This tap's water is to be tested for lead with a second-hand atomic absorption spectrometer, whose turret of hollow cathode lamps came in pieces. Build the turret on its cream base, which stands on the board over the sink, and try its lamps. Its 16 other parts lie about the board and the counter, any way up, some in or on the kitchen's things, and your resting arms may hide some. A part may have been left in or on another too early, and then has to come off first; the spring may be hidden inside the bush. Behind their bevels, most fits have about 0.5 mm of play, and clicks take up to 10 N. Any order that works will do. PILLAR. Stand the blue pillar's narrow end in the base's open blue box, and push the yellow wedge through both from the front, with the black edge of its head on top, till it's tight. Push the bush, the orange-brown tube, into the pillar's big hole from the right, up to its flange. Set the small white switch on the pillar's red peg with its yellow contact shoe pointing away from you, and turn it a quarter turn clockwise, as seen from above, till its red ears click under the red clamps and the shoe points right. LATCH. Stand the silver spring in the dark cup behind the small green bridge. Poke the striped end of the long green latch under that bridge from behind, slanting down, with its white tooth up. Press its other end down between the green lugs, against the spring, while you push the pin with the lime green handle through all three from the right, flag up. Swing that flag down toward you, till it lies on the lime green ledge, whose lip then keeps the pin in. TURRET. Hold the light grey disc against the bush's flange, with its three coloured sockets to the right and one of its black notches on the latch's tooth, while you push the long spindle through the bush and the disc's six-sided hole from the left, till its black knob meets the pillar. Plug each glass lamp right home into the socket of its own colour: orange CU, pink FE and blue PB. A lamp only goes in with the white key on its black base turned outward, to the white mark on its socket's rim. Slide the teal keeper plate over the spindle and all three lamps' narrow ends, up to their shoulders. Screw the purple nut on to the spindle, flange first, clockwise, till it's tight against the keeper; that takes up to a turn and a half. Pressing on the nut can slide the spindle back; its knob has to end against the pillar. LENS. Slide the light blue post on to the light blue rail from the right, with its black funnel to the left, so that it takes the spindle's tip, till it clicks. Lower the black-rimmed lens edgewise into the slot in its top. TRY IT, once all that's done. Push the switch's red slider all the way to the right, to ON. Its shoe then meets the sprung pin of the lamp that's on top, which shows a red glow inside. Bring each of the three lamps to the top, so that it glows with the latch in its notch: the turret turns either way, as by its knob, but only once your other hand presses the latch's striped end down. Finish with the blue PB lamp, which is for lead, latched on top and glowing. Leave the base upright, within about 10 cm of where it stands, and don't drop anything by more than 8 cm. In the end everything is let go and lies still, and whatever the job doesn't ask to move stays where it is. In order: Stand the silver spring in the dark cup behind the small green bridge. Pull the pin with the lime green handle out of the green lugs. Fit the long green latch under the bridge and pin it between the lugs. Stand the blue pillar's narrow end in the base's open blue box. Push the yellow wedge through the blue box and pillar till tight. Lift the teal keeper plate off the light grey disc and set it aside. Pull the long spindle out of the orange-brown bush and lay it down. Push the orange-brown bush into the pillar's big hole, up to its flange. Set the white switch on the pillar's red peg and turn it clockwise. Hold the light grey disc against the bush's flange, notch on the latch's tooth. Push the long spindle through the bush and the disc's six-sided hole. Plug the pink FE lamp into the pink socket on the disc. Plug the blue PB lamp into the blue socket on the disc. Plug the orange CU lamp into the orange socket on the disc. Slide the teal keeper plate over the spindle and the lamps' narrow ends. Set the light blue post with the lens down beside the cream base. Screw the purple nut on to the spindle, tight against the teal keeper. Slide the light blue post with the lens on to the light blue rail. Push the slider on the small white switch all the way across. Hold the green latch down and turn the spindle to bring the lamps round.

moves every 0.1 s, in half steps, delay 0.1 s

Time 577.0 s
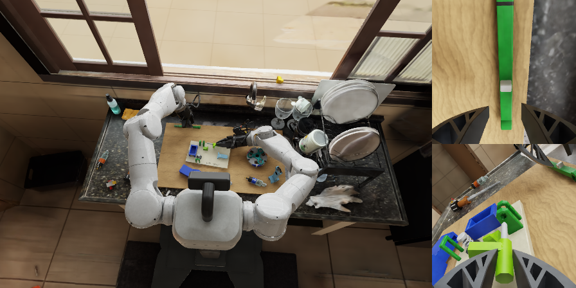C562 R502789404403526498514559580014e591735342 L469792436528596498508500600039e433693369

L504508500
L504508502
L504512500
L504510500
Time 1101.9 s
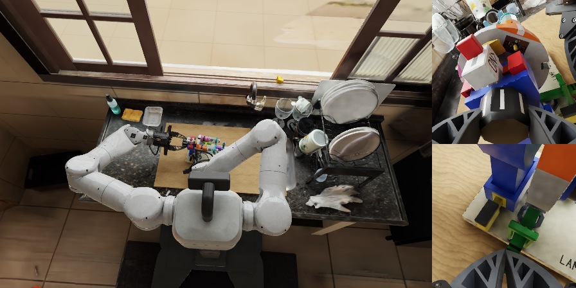C562 R476792375481581555595500533000e551696365 L465774397594534503484550415041e379711331

L500500500506500498490
L500500500506500498490
L500500500506500500490
L500500500506500500490
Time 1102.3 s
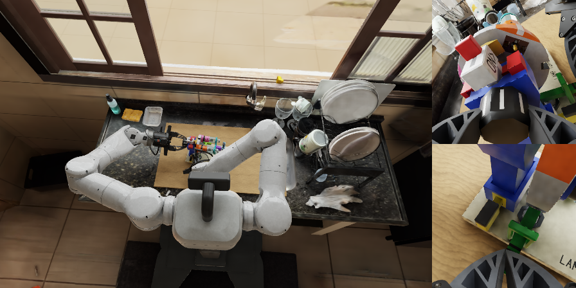C562 R476792375481581555595500533000e551696365 L465774397594533504485552416041e379712331

L500500500506500500490
L500500500506500498490
L500500500506500498490
L500500500506500500490
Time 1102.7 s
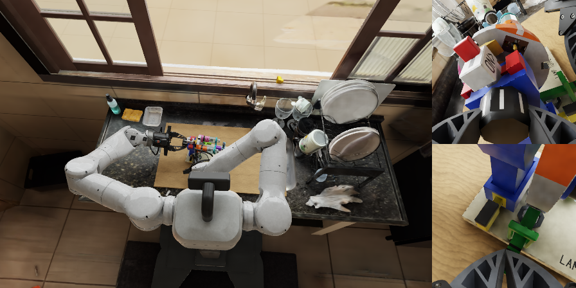C562 R476792375481581555595500533000e551696365 L465774397594533505485555418041e379712330

L500500500506500500490
L500500500506500500490
L500500500506500498490e497514492
L500500500506502498490e497514492
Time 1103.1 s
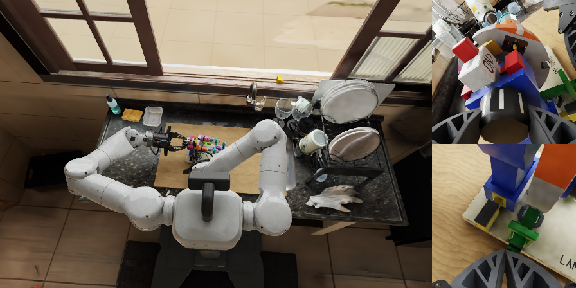C562 R476792375481581555595500533000e551696365 L465774397594532506485558420041e379712329

hold
hold
hold
hold
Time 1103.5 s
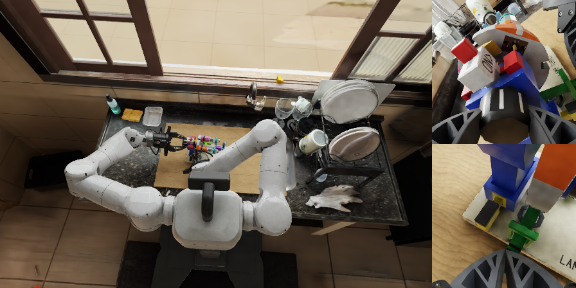C562 R476792375481581555595500533000e551696365 L465774397595531506486559421041e378714329

hold
hold
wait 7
L498498500508500499490
L498498502516500499490
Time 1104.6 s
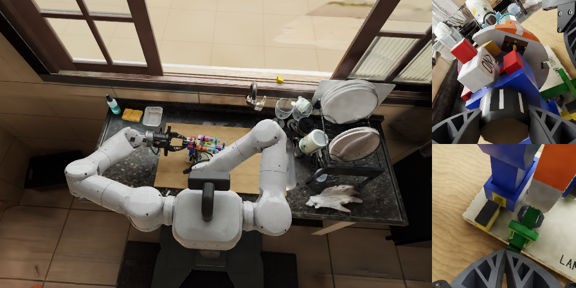C562 R476792375481581555595500533000e551696365 L465774397595531506485560422041e378714329

L498500500518498497490
L498498500518498495490
L498498500518498495490
L498498500518500497490
